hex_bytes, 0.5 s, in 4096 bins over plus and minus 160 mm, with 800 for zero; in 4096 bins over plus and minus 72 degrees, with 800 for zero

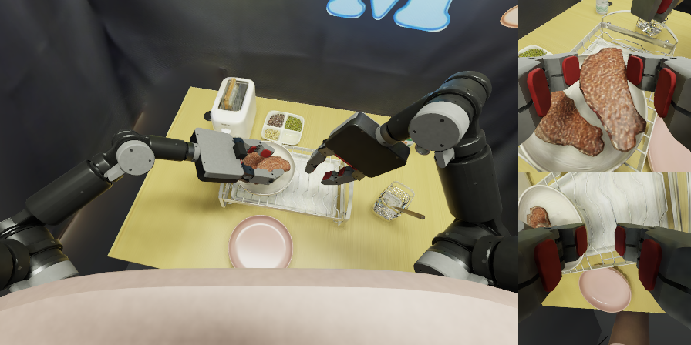R 176 653 349, -30 94 18, 80 35 -49, 44. L 49 669 393, 78 58 22, 28 -1 -96, 54. Base. Head 0 62. Camera 843, 0 88 48, 100 0 0

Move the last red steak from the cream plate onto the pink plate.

7D77B48327FF82484A92F735D096A18177FF7ED8028028007FE800800
